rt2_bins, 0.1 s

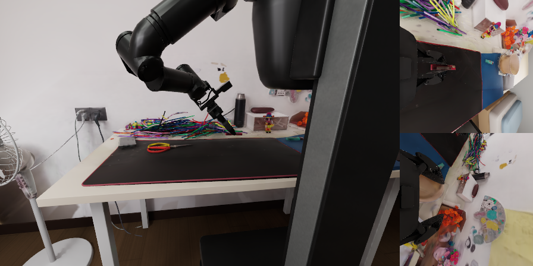R 274 -446 238, 75 29 -59, 39 -92 4, 92. L 253 112 57, -6 -65 -75, -100 9 0, 17. Camera -512 370 291, 95 -12 -29, -13 -99 0

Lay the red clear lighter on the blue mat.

0 128 128 128 128 128 128 0 125 106 127 128 129 125 255
